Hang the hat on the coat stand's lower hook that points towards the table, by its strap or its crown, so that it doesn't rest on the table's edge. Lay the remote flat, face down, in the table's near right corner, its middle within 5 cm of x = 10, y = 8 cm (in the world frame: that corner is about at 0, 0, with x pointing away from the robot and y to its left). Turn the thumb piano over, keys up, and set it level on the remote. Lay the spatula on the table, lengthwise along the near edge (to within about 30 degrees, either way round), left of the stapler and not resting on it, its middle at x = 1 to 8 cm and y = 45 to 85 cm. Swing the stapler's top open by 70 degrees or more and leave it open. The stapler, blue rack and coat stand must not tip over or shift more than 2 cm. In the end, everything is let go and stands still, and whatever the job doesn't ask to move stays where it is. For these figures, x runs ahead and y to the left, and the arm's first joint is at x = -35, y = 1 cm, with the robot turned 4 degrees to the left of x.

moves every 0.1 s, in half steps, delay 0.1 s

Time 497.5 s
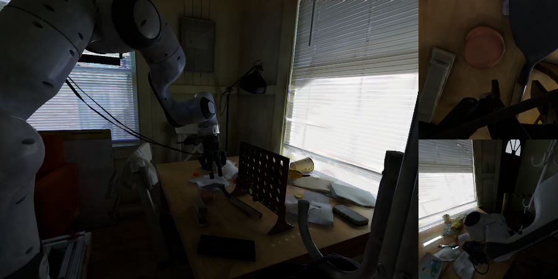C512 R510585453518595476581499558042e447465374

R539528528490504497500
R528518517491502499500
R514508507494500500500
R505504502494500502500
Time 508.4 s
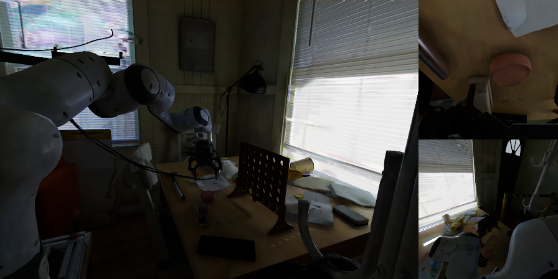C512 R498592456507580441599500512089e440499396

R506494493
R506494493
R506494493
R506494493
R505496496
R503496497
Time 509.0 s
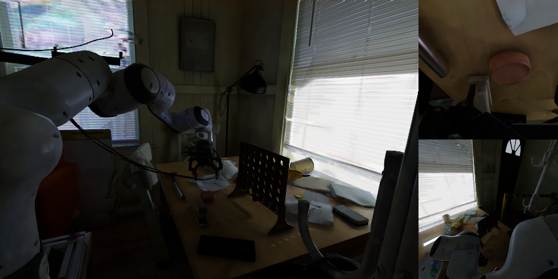C512 R499591456507580441599501513089e440499396

hold
hold
hold
R497502503
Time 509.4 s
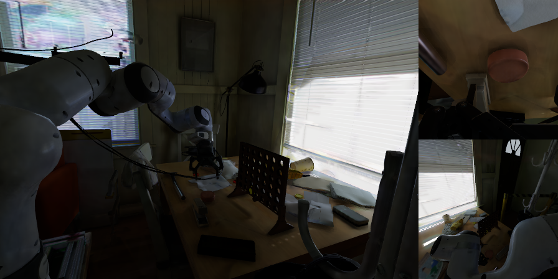C512 R499591455508580441599500513089e440498396

hold
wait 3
R502510495
R503518490
R505540479
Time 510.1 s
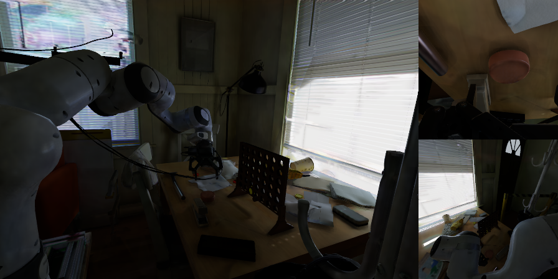C512 R499591455508580441599500514089e440498396

R504556466
R504562460
R502558456
R501544463
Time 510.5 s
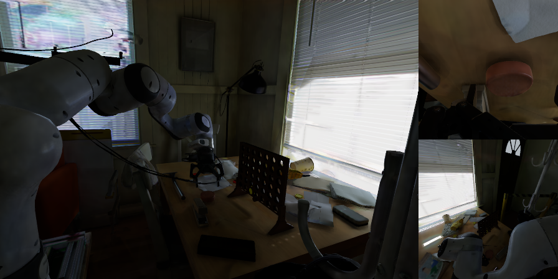C512 R501599452508580441599500514089e440498396

R498530468
R496514478
R496506484
R496498491
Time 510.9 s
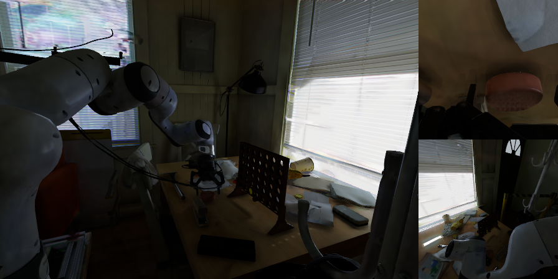C512 R501605448507580441599501514089e440497396

R497496493e484492502
R498496494501502497493e483494505
R498496494499502498493
R495498498500502500492
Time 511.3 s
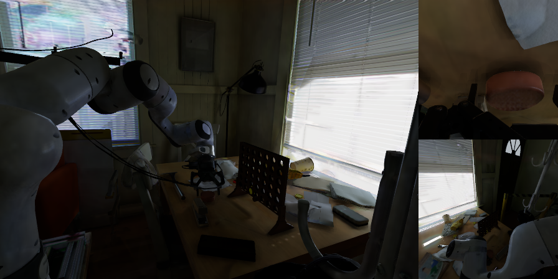C512 R501605447508580441599500514084e439496396

R493498498
R495500498501502502460
R497500499501502502460
R499502498500500500460
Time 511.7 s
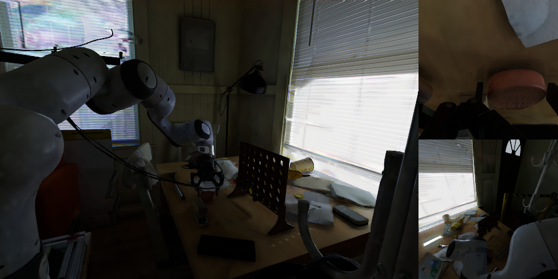C512 R501605447508580441599500513074e438496396

R500502500500500500460
R500502500500500500460
R501502502500500500460
R501502502500500500460
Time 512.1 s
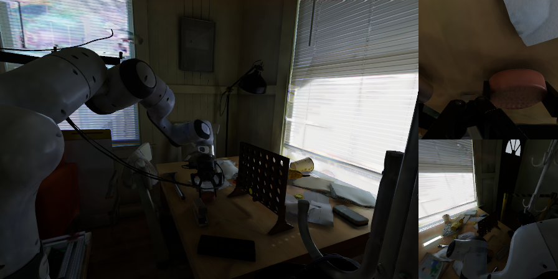C512 R500605447507580441599500513061e437496396

R501490502
R501476502
R504446499504500500490
R504416494507498502490
R513410473526496507490
R522414453543492511490
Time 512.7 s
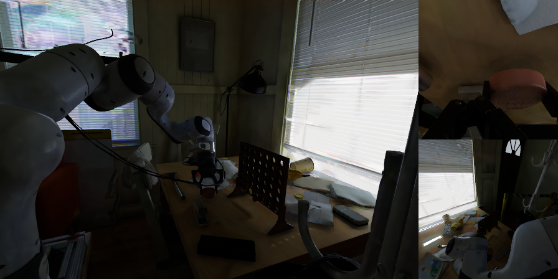C512 R502600447508582443599500514061e437491394

R526430425560490515490
R524442402568490520490
R514452389574488524490
R507464381575488526490
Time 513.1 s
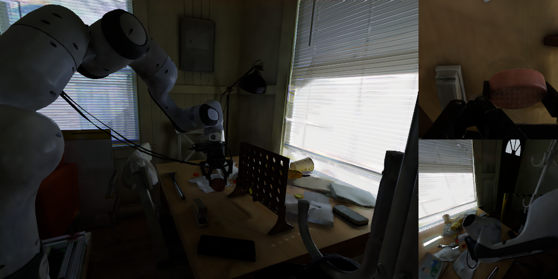C512 R511591445509593465598498519061e437472385

R504470391577486526490
R503468411580484522490
R508470428580482522490
R515474440579482520490
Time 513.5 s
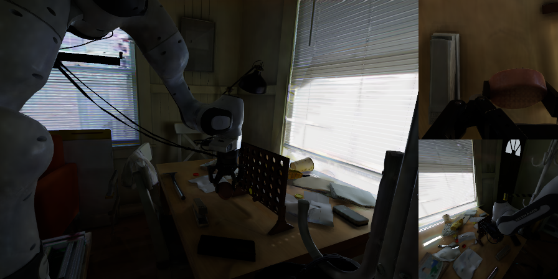C512 R516588427494599509597503525061e444454363

R521482451578480519490
R527490459578480519490
R525500466580478522490
R528502474580478524490
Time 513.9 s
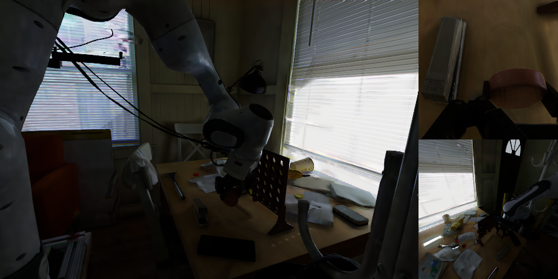C512 R519588416482588544594502534061e453451350

R531518486571480521490
R534534499561484519490
R528550517541488512490
R519560531524490508490
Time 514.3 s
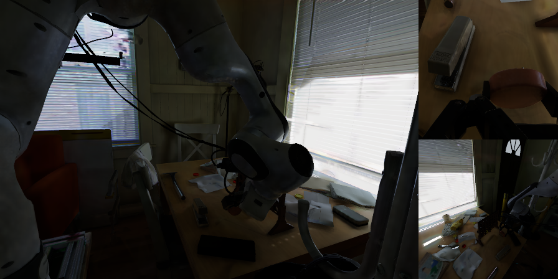C512 R522591407471567569591498540061e465456344

R513548538513492506490
R510530541509494505490
R510510537509496505490
R514500529508498503490
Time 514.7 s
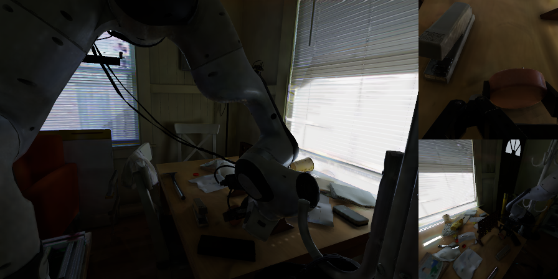C512 R523599408468563571590498542061e472463345

R511498523508498503490
R510498520506498504490
R508498520506496504490
R508498520506496504490
